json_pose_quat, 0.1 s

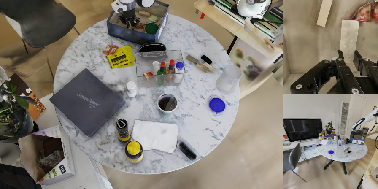R 586 -422 48, -1 5 -100, -46 89 5, 24. Camera 1200 360 1094, -30 -33 -89, -74 67 0
{"arm": {"position": [0.586, -0.422, 0.048], "rotation": [0.001, -0.237, 0.971, 0.025], "gripper": 0.024}}

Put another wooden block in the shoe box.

{"arm": {"position": [0.595, -0.428, 0.021], "rotation": [-0.001, -0.230, 0.973, 0.006], "gripper": 0.000}}
